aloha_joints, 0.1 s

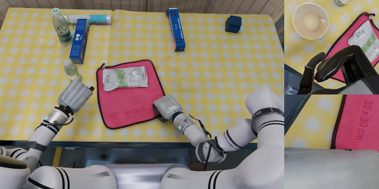R joints 48 -103 -11 -96 -48 72 -42, 279 -85 9, -21 35 -91, 86 51 0, 8, tips -10 105 107, -25 116 131, -30 87 92, -42 91 72, -59 88 68. L joints -18 -88 1 -94 90 71 61, 319 214 108, 27 -13 -95, 76 -57 29, 29, tips 5 94 117, 25 119 137, 32 81 94, 39 80 74, 53 87 60. Camera 12 13 855, 40 -3 -92, 1 -100 4
[-0.309, -1.533, 0.015, -1.649, 1.579, 1.234, 1.057, 0.28, 0.005, 0.094, 0.117, 0.025, 0.119, 0.137, 0.032, 0.081, 0.094, 0.039, 0.080, 0.074, 0.053, 0.087, 0.060, 0.832, -1.796, -0.197, -1.679, -0.831, 1.259, -0.730, 0.08, -0.010, 0.105, 0.107, -0.025, 0.116, 0.131, -0.030, 0.087, 0.092, -0.042, 0.091, 0.072, -0.059, 0.088, 0.068]

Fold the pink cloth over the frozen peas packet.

[-0.309, -1.533, 0.015, -1.649, 1.579, 1.234, 1.057, 0.28, 0.005, 0.094, 0.117, 0.025, 0.119, 0.137, 0.032, 0.081, 0.094, 0.039, 0.080, 0.074, 0.053, 0.087, 0.060, 0.833, -1.796, -0.195, -1.679, -0.827, 1.257, -0.730, 0.00, -0.010, 0.105, 0.107, -0.025, 0.115, 0.131, -0.030, 0.087, 0.092, -0.042, 0.091, 0.072, -0.059, 0.088, 0.068]
